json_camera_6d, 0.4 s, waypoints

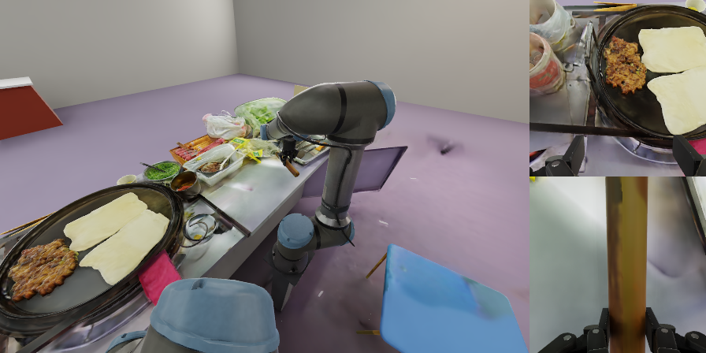R 141 -83 1042, 0 75 66, 91 -27 31, 36. L -611 196 230, -37 44 81, 66 -49 57, 88. Camera 728, 0 -75 -66
{"right": {"position": [0.141, -0.083, 1.042], "rotation": [-0.407, -0.603, 0.686, 0.914, -0.267, 0.307], "gripper": 0.036}, "left": {"position": [-0.611, 0.196, 0.230], "rotation": [-0.649, -0.752, 0.110, 0.662, -0.488, 0.569], "gripper": 0.088}}

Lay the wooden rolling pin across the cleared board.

{"right": {"position": [0.109, -0.068, 1.030], "rotation": [-0.236, -0.640, 0.732, 0.972, -0.155, 0.178], "gripper": 0.000}, "left": {"position": [-0.611, 0.196, 0.230], "rotation": [-0.649, -0.752, 0.110, 0.662, -0.488, 0.569], "gripper": 0.088}}
